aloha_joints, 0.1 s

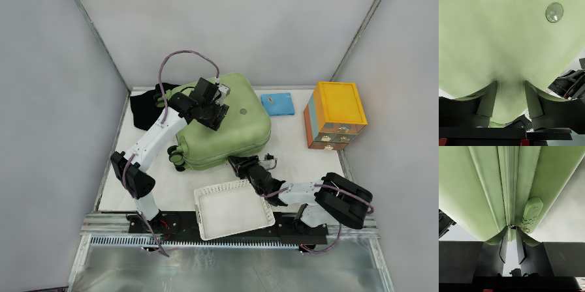R joints 56 80 18 45 31 98, 250 -23 123, 87 42 -26, -23 -12 -97, 14. L joints -37 102 111 -62 -4 -2, 347 56 256, 51 -31 -80, -55 -84 -3, 55. Camera -161 2 956, 49 3 -87, 1 -100 -3
[-0.647, 1.783, 1.935, -1.080, -0.070, -0.030, 0.65, 0.979, 1.397, 0.322, 0.778, 0.534, 1.707, 0.17]

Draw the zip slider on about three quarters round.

[-0.646, 1.809, 1.905, -1.139, -0.066, -0.031, 0.67, 0.797, 1.288, 0.247, 0.721, 0.439, 1.652, 0.00]
